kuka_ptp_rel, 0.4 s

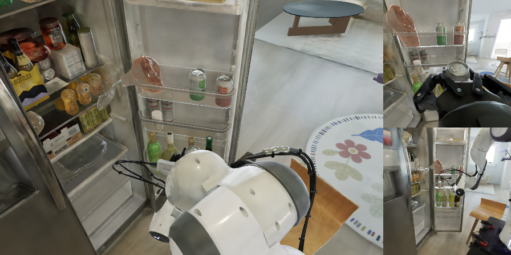R joints 27 15 -35 -140 -124 114 -18, 564 -259 1012, 55 -84 -1, -84 -55 -3, 67. Camera 25 220 1781, 56 -49 -67, -65 -76 0

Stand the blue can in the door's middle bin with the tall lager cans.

PTP_REL {A1 -0.24, A2 0.97, A3 0.61, A4 1.65, A5 -0.47, A6 0.43, A7 -0.16}
GRIP(27.1)
